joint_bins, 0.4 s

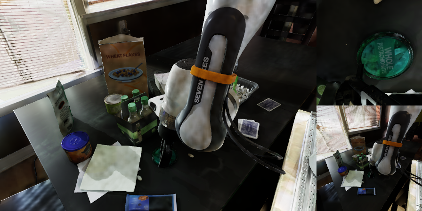R joints 17 31 8 -145 20 190 -26, 445 179 21, 20 10 -98, -51 86 -2, 88. Camera 191 501 540, 50 -62 -60, -80 -60 -5

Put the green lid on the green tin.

135 133 119 138 134 123 137 255
